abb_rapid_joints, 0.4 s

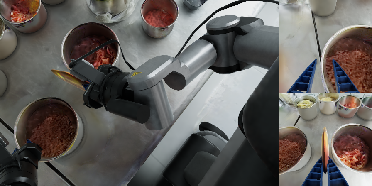R joints -50 -18 54 -111 -4 92 -31, 439 50 188, 70 17 -69, 24 -97 0, 7. L joints -35 75 -50 -102 -133 -34 -130, 481 317 108, 63 -12 -77, -20 -98 0, 38. Camera 194 105 847, 16 -19 -97, -77 -63 0
T_ROB_R: MoveAbsJ [-50.2,-18.5,53.7,-111.3,-3.6,91.7,-30.9], vmax, fine, tool0;
T_ROB_R: g_MoveTo 7.5;
T_ROB_L: MoveAbsJ [-35.5,75.1,-50.4,-101.9,-133.5,-34.4,-130.3], vmax, fine, tool0;
T_ROB_L: g_MoveTo 37.8;

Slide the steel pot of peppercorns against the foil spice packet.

T_ROB_R: MoveAbsJ [-50.0,-21.1,55.2,-107.4,-6.9,87.1,-29.2], vmax, fine, tool0;
T_ROB_R: g_MoveTo 0.0;
T_ROB_L: MoveAbsJ [-35.2,74.5,-50.6,-101.3,-134.3,-34.0,-130.5], vmax, fine, tool0;
T_ROB_L: g_MoveTo 0.0;
